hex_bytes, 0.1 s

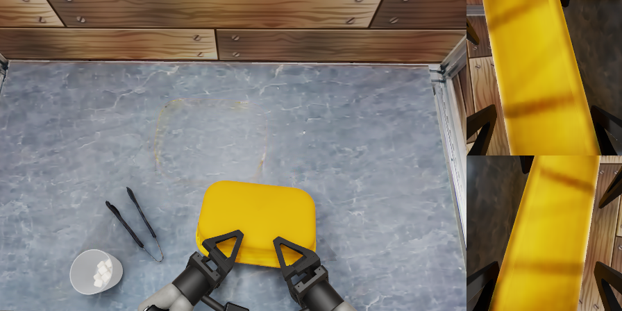R 74 691 48, -55 35 76, -21 -94 29, 87. L -23 694 62, 64 36 68, -25 93 -26, 86. Camera 777, -3 94 33, 100 3 0

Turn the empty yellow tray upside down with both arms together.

7FF7C680382C7FE7FF06D7FA8358037CE802805079
